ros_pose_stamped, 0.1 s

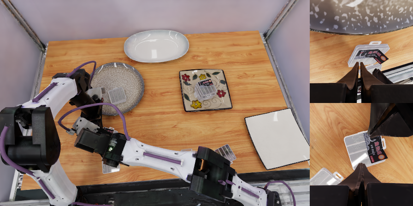R 227 218 47, 44 40 -80, 82 -54 19, 0. L 282 251 35, -19 -29 -94, 3 -96 29, 0. Camera 50 43 795, 40 -1 -91, -2 -100 0
right_pose: {position: {x: 0.2270, y: 0.2183, z: 0.0469}, orientation: {x: -0.821, y: -0.477, z: -0.307, w: 0.064}}
right_gripper: {position: 0.0001}
left_pose: {position: {x: 0.2824, y: 0.2515, z: 0.0352}, orientation: {x: 0.984, y: 0.003, z: -0.095, w: 0.149}}
left_gripper: {position: 0.0000}

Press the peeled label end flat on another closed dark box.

right_pose: {position: {x: 0.2310, y: 0.2238, z: 0.0360}, orientation: {x: -0.814, y: -0.476, z: -0.328, w: 0.059}}
right_gripper: {position: 0.0009}
